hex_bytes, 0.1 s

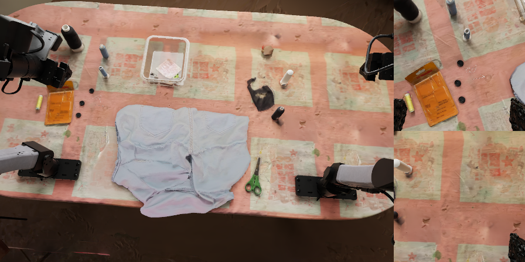R 506 641 408, 1 90 44, 100 2 -5, 94. L -390 681 434, 11 86 50, 92 10 -37, 87. Camera 945, 2 94 34, 100 -2 0

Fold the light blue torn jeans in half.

8008008008008008000007E486D7F57ED810846170
